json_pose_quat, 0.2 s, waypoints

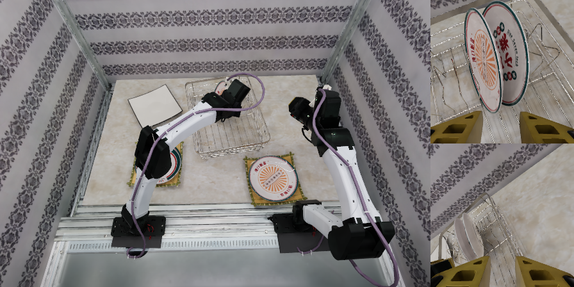R 333 -280 296, 87 10 -47, -21 -80 -56, 17. L 430 -51 196, 72 -9 -69, -22 -97 -10, 27. Camera -196 -2 939, 51 1 -86, -2 -100 -2
{"right": {"position": [0.333, -0.280, 0.296], "rotation": [0.201, -0.823, 0.245, -0.472], "gripper": 0.017}, "left": {"position": [0.430, -0.051, 0.196], "rotation": [0.003, -0.911, 0.124, -0.393], "gripper": 0.027}}

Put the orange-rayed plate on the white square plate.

{"right": {"position": [0.329, -0.280, 0.292], "rotation": [0.202, -0.827, 0.243, -0.466]}}
